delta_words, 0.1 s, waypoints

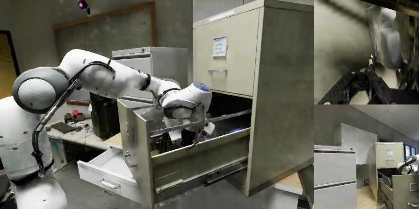R 95 410 717, -16 92 35, -18 -37 91, 48. Camera 589, -1 24 97, 100 5 0

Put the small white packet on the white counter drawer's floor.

R left 21 up 1 near 9 ccw 1 open 1
